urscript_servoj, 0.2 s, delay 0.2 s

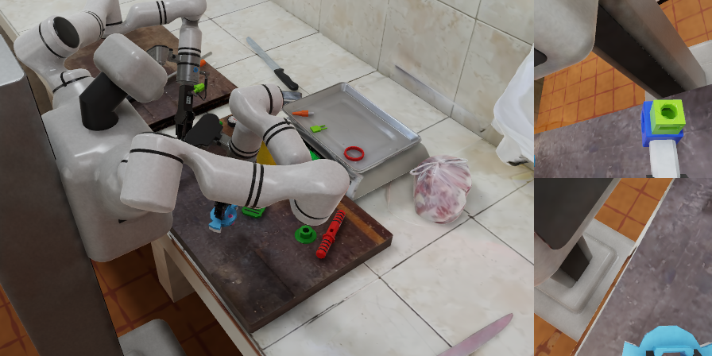R joints 53 78 -115 -120 -89 -93 143, 187 -90 132, -13 23 -96, 86 52 1, 32. L joints -47 -75 115 59 68 106 -10, 230 173 131, -45 -53 -72, -1 81 -59, 24. Camera -221 -833 1010, 42 60 -68, 82 -58 0
servoj([0.9204, 1.3630, -2.0083, -2.0896, -1.5518, -1.6240, 2.5006]) # right
rq_move(124) # right
servoj([-0.8141, -1.3097, 2.0131, 1.0228, 1.1883, 1.8477, -0.1830]) # left
rq_move(157) # left

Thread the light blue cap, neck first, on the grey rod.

rq_move(179) # right
servoj([-0.7508, -1.3775, 1.9198, 1.0148, 1.1361, 1.8135, 0.1587]) # left
rq_move(214) # left
